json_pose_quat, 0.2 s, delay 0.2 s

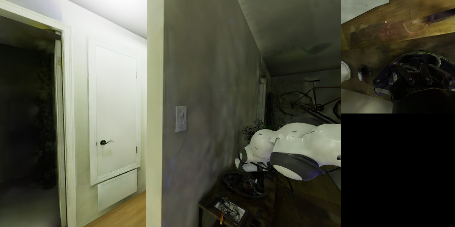R 573 438 45, 29 -15 -94, -94 13 -31, 52. Camera -464 345 612, 71 70 -5, 70 -71 2
{"arm": {"position": [0.573, 0.438, 0.045], "rotation": [0.062, -0.641, 0.750, -0.154], "gripper": 0.052}}

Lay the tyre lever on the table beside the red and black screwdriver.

{"arm": {"position": [0.571, 0.436, 0.051], "rotation": [0.060, -0.640, 0.751, -0.152], "gripper": 0.047}}
